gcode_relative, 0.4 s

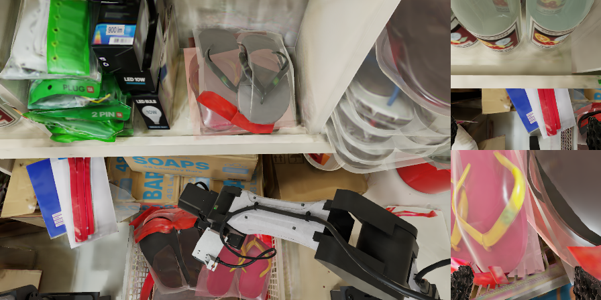R 176 -2 278, -1 7 -100, 47 88 6, 75. L 277 416 639, 47 -1 -88, -1 -100 1, 94. Camera 58 -2 1060, 40 -2 -92, -2 -100 1

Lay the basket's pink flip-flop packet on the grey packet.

T1 G91 G1 X0.3 Y2.2 Z-6.1 A-1.5 B-0.7 C3.1 S76.1
